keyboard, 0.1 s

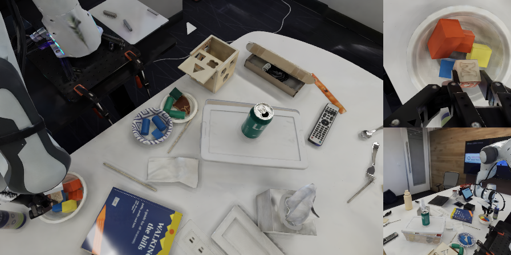R -404 636 90, -2 100 -3, 45 -2 -89, 31. Camera 728, 1 89 45, 100 -1 0

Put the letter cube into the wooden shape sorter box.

> x31
